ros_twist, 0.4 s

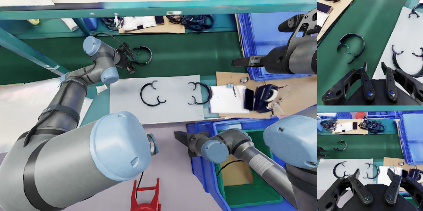R 379 -308 429, 49 1 -87, 0 -100 -1, 87. L 565 178 123, 19 -40 -90, -90 -44 0, 50. Camera 166 53 799, 17 -4 -98, -7 -100 3

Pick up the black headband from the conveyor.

right_twist: {linear: {x: 0.000, y: 0.000, z: 0.000}, angular: {x: 0.00, y: 0.00, z: 0.00}}
right_gripper: {position: 0.087}
left_twist: {linear: {x: 0.138, y: -0.065, z: -0.077}, angular: {x: 0.01, y: 0.01, z: -0.36}}
left_gripper: {position: 0.050}
